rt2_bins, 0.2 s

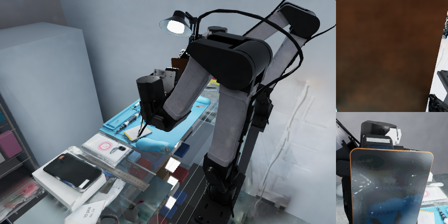R 254 -28 231, 13 99 -1, 99 -13 -3, 94. L 251 24 170, 2 -100 -2, -99 -2 12, 74. Camera -56 586 514, 44 -69 -57, -84 -54 0

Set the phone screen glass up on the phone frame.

0 128 128 128 128 128 128 0 128 128 128 128 128 127 82
